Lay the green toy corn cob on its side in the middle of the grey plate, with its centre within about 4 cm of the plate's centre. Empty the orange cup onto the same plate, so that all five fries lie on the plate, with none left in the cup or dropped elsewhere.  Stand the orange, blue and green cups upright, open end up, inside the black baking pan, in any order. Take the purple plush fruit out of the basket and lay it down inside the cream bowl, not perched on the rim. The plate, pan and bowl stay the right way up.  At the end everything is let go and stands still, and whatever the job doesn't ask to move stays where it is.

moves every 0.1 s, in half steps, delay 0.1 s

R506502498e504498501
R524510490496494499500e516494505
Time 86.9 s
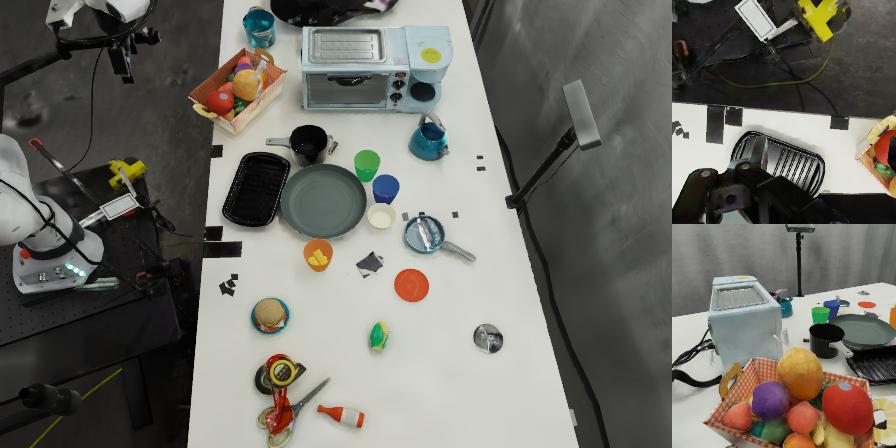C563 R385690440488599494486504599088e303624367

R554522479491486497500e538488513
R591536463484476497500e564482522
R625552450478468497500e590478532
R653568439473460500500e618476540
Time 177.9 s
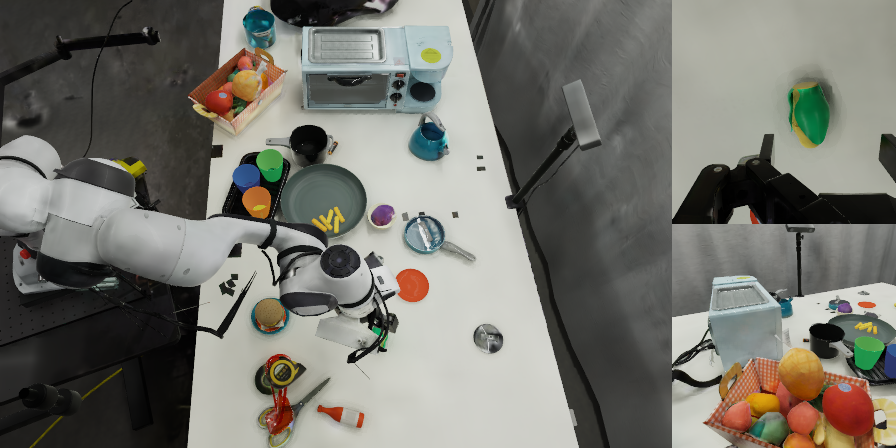C563 R521776322523597492410524535078e395671336

R510500499
R506496498
R502496499
R499496503
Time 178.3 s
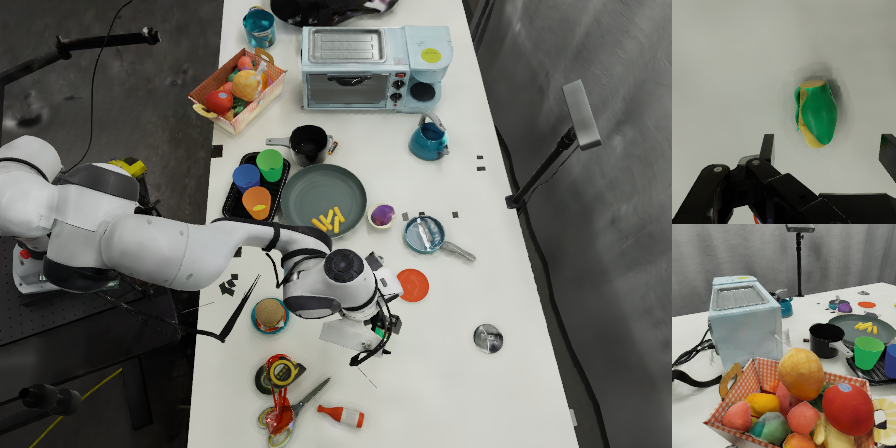C563 R523777321524597494409524535078e396674336

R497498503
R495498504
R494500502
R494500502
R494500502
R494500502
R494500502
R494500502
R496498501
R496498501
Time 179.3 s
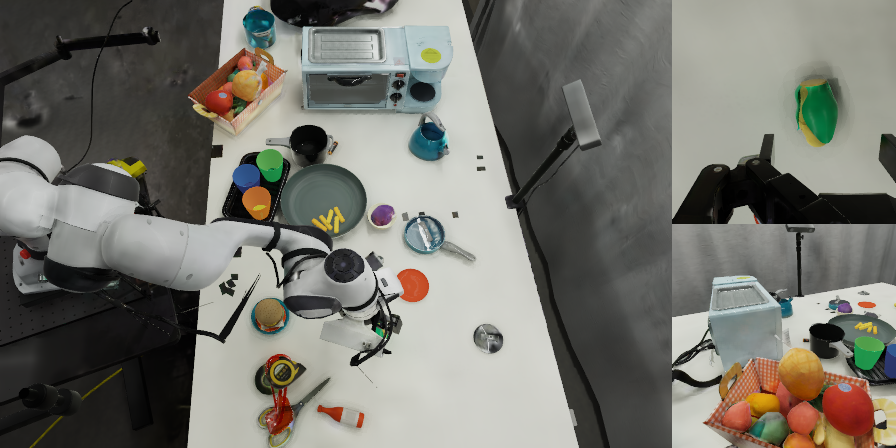C563 R523777321524597494409524534078e396674336

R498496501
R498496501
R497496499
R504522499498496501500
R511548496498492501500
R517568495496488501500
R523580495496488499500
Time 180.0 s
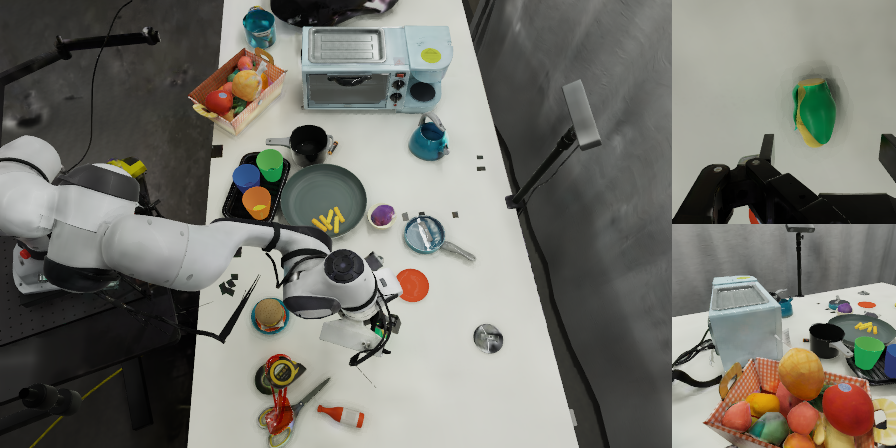C563 R522779322523597494408523533078e396675336

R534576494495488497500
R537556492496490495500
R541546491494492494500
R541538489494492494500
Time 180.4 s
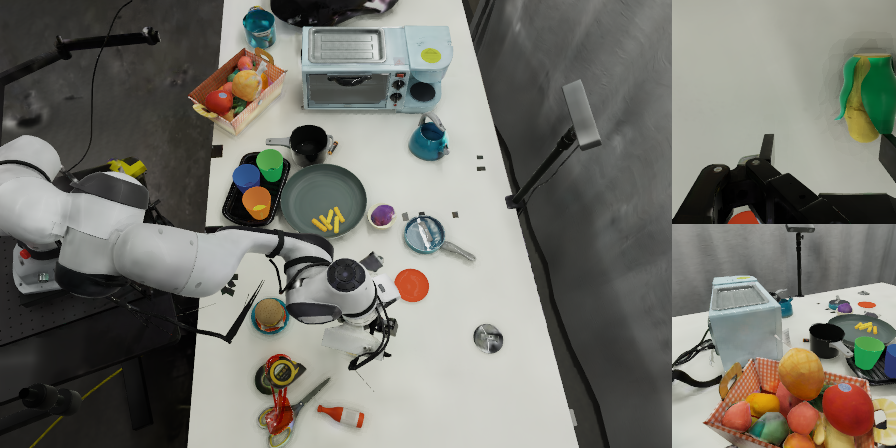C563 R521788322520598496407521529078e398680335

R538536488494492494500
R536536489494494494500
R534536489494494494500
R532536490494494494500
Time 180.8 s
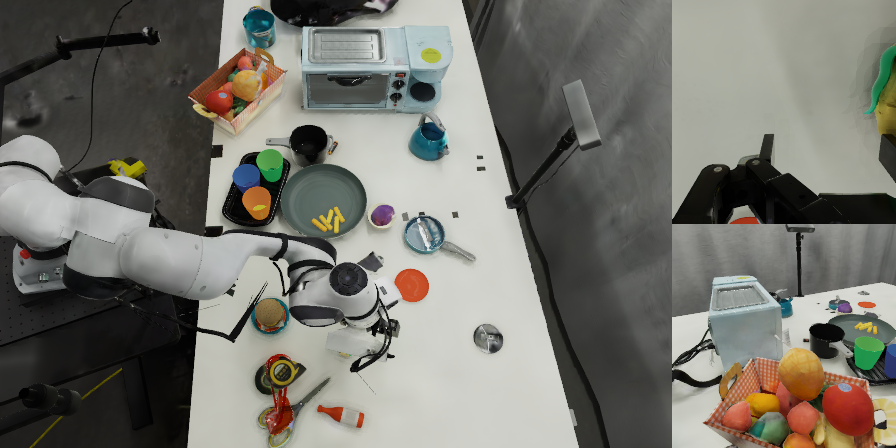C563 R523791322521598496406521526078e399684336

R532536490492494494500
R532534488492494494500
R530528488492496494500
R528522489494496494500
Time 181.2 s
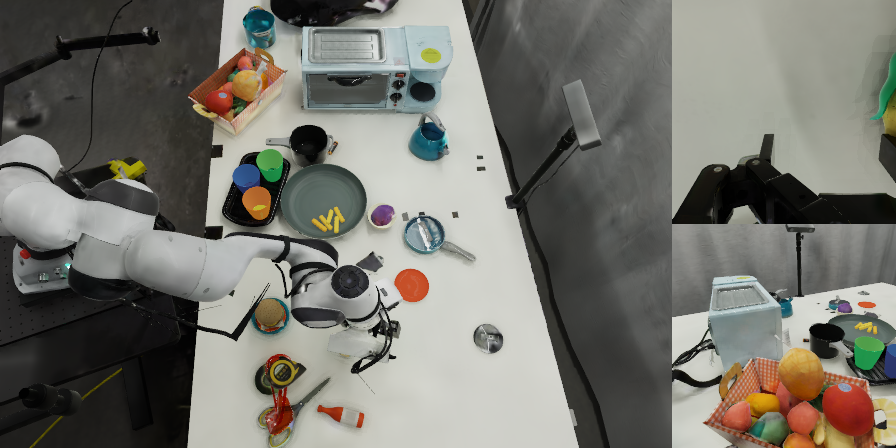C563 R524794322521598496405521525078e400687336

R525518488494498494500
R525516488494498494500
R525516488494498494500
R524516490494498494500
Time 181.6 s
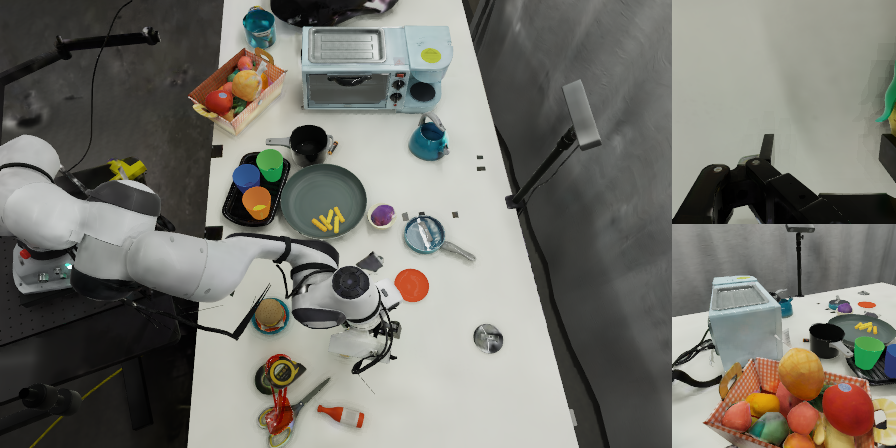C563 R524795322521598496405521524078e401688337

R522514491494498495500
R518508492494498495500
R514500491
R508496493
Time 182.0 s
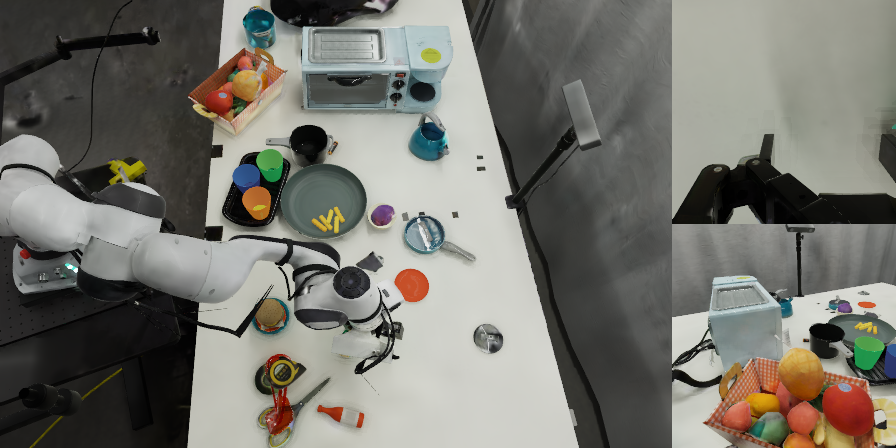C563 R527797321523597494406524523078e402691337

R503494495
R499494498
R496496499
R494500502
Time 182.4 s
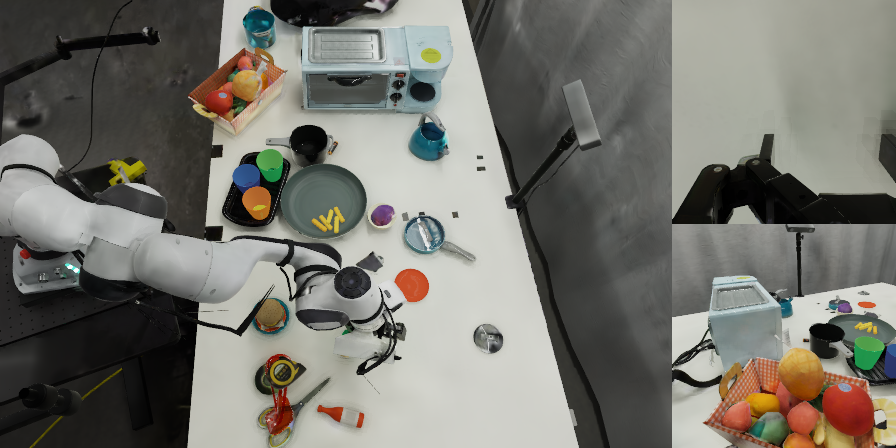C563 R528796320524597493406525523078e402692338

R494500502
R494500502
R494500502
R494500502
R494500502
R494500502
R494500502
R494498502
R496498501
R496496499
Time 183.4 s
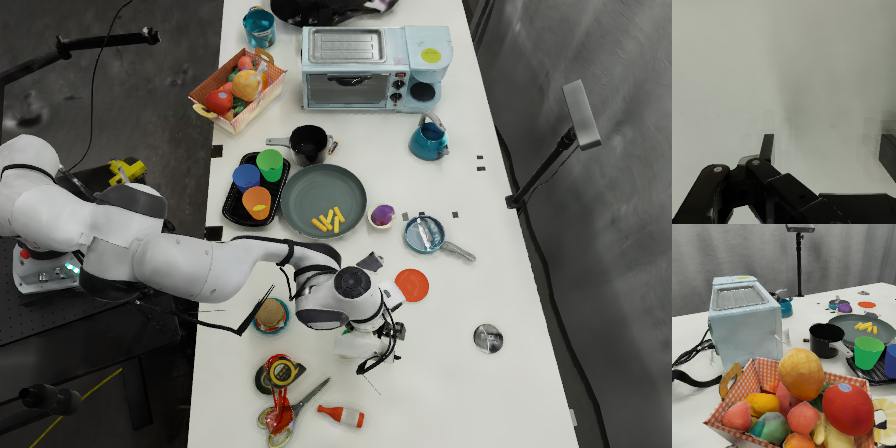C563 R528797321524597494406525522078e402692338

R497494499
R497494499
R494460500
R492426501
R481404500501500504500
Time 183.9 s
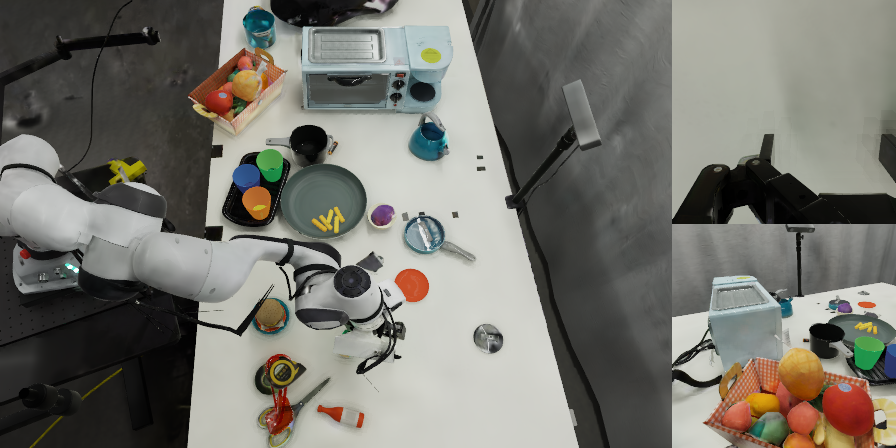C563 R528795320524597493406525522078e401690337

R469396501502498506500
R447416504506496511500
R430440505507492515500
R413468504508486518500
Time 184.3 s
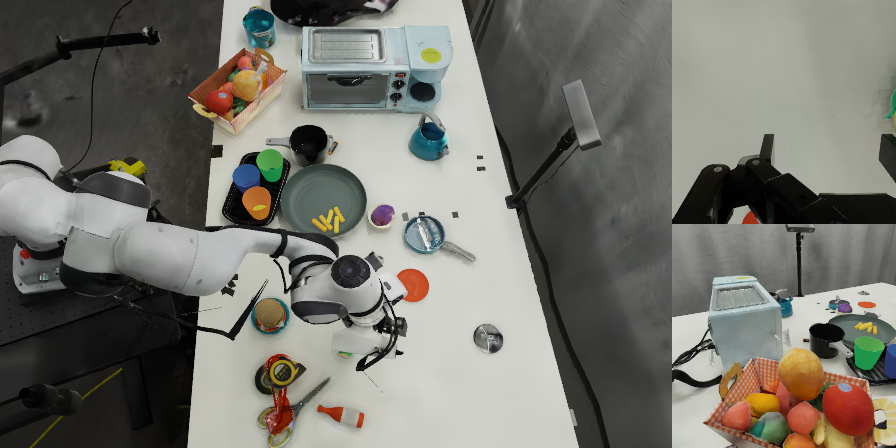C563 R525781318523597491405525520078e398680336

R404484503509484520500
R408500506508484518500
R416506508507484517500
R437524514509486514500
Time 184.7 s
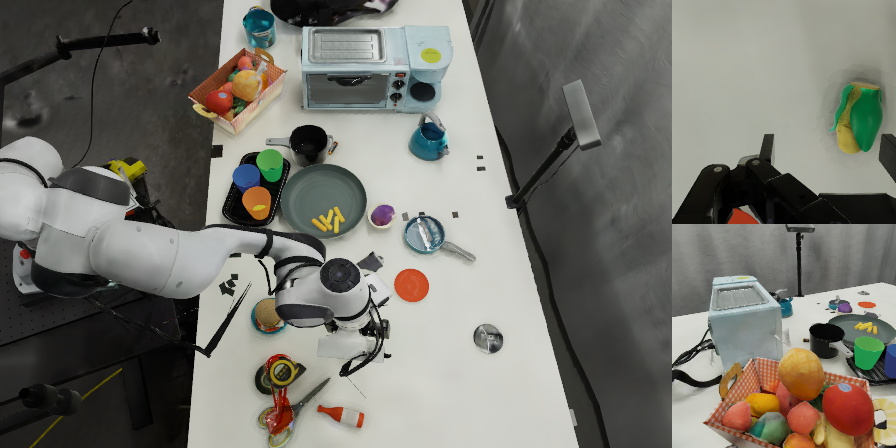C563 R513779315515599493402516513078e393671332

R457536516507490510500
R478550517508494506500
R497554516508496504500
R510554512506498500500
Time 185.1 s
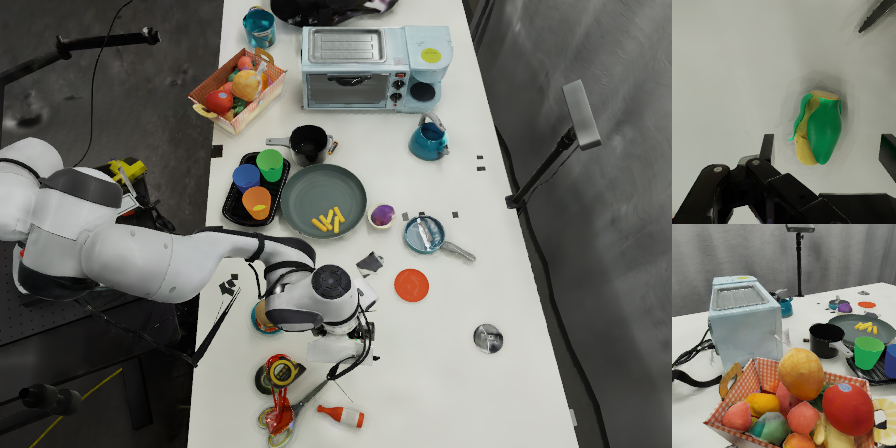C563 R505784315510599494401511509078e391669331

R519542509506498498500
R527540506505498496500
R533534504503498495500
R537532503502500493500
